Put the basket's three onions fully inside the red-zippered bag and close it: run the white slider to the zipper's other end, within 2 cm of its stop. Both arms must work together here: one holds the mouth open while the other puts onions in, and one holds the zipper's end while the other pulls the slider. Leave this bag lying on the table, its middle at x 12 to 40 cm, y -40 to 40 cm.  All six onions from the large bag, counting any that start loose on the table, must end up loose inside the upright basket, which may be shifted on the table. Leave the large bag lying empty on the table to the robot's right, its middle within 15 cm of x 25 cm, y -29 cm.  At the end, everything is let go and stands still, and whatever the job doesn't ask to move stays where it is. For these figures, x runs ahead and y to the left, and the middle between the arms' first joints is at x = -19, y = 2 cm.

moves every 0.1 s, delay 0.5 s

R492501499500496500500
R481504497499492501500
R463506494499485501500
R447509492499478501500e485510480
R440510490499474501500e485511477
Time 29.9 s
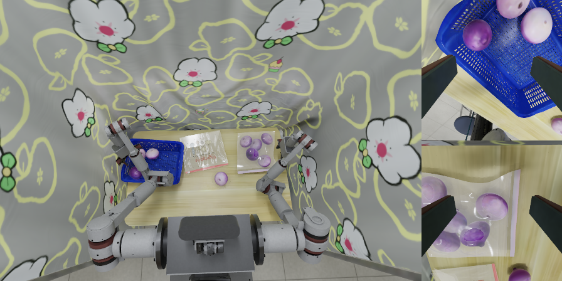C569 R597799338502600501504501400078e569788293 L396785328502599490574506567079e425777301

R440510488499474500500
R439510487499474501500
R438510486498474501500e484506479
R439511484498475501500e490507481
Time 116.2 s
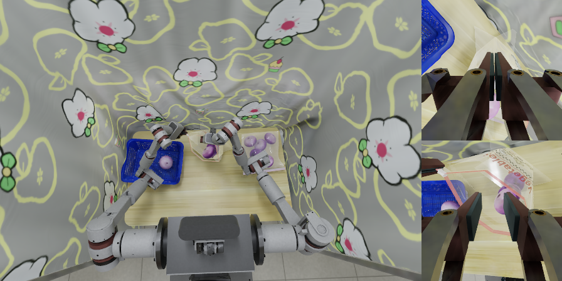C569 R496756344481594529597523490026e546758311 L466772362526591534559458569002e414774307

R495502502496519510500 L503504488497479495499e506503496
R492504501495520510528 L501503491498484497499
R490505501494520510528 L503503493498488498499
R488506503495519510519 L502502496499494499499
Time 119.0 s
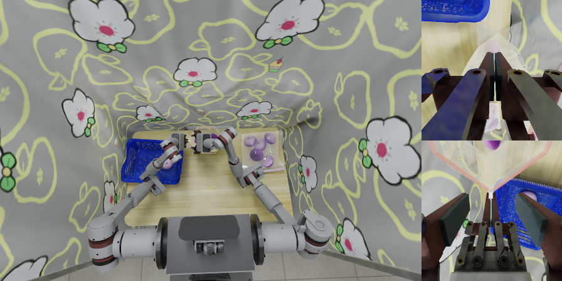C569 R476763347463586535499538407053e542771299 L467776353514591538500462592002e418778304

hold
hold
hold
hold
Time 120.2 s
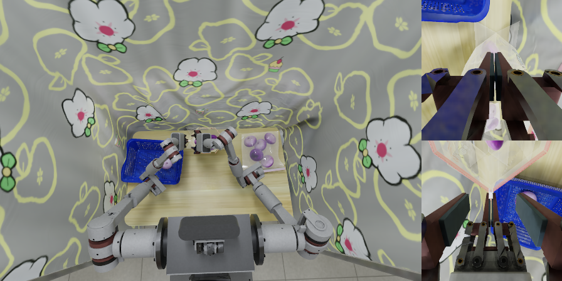C569 R476763347463586535499538407053e542771299 L467776353514591538500462592002e418778304

hold
hold
hold
hold
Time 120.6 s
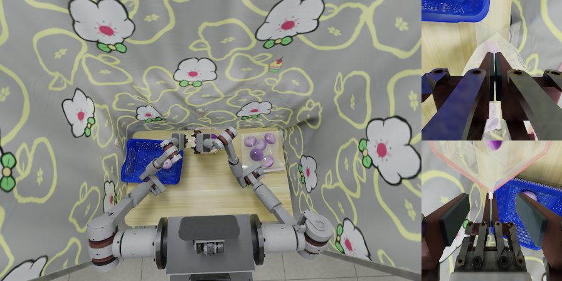C569 R476763347463586535499538407053e542771299 L467776353514591538500462592002e418778304

hold
hold
hold
hold
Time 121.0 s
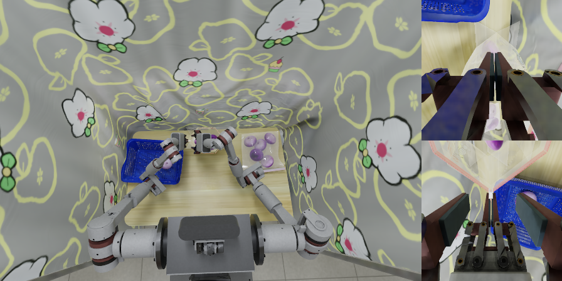C569 R476763347463586535499538407053e542771299 L467776353514591538500462592002e418778304

hold
hold
hold
hold
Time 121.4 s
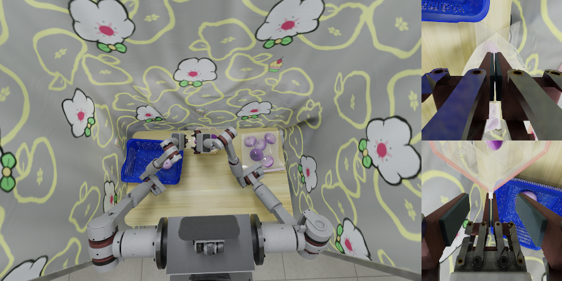C569 R476763347463586535499538407053e542771299 L467776353514591538500462592002e418778304

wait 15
R498508504
R496515508
R496519508e516507505
R495520508e519506507
R497518509
R495515507
R497508503500500500460
R500502500500500500460e507499505
R500500500500500500460e506498506
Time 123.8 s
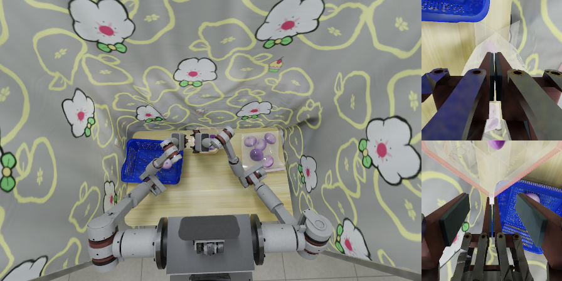C569 R474769350463586536499538408053e545773299 L467776353514591538500462592002e418778304

R501500501500500500476
R500500500500500500493
R500500500500500500493
R500500500500500500493
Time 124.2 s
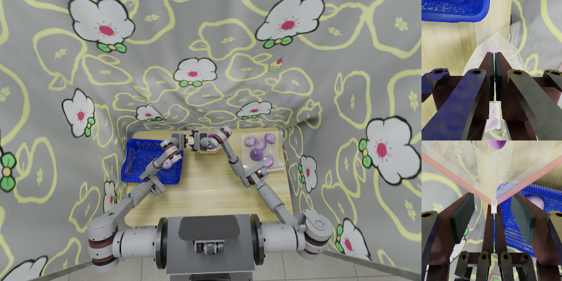C569 R472774353463586535499538407033e548775300 L467776353514591538500462592002e418778304

hold
hold
hold
hold
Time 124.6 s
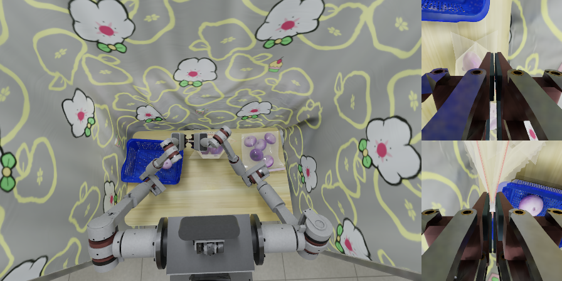C569 R472774352462586535500538407007e549774301 L467776353514591538501462592002e418778304

hold
hold
hold
hold
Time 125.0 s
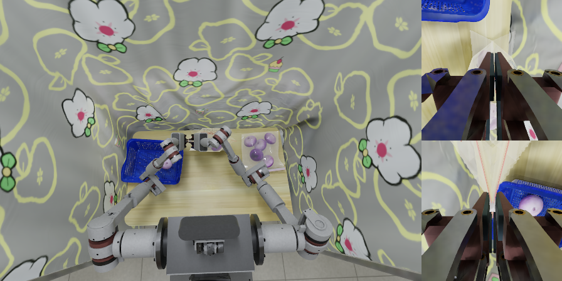C569 R472774352462586535500538407007e549774301 L467776353514591538500462592002e418778304

hold
hold
hold
hold
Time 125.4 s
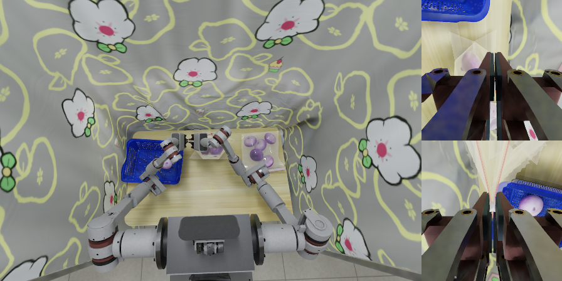C569 R472774352462586535500538407007e549774301 L467776353514591538501462592002e418778304

hold
hold
hold
hold
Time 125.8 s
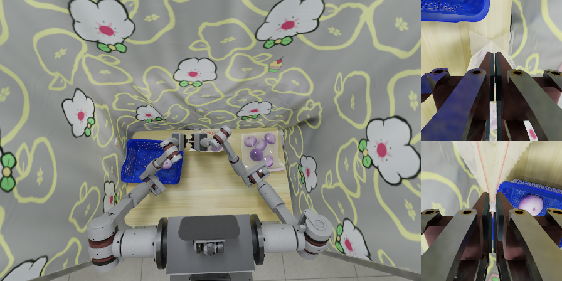C569 R472774352462586535500538407007e549774301 L467776353514591538501462592002e418778304

hold
hold
hold
hold
